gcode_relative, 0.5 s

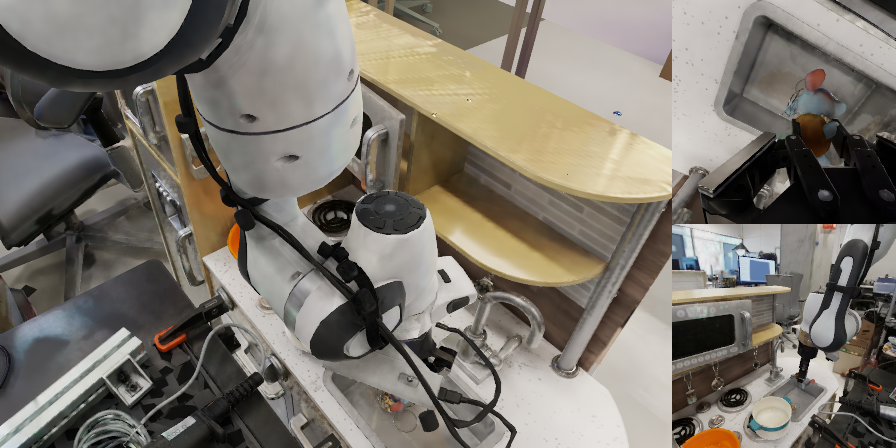R 532 -70 96, 15 -3 -99, -46 88 -10, 34. Camera 211 -333 777, 43 58 -69, 81 -59 0

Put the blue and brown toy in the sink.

G91 G1 X10.2 Y-22.6 Z-51.2 A-1.7 B1.3 C-8.3 S0.2
